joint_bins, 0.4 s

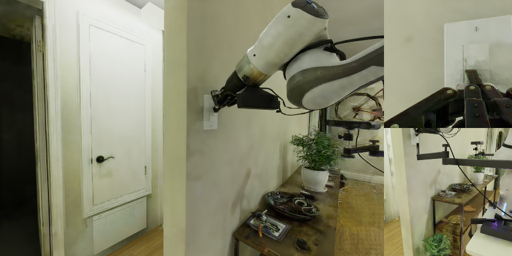R joints -34 -10 33 -118 -53 162 65, 692 5 569, 82 -30 -49, 35 94 0, 0. Camera 361 479 531, 69 -72 -5, -72 -69 1

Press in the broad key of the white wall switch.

139 98 114 102 161 135 104 96
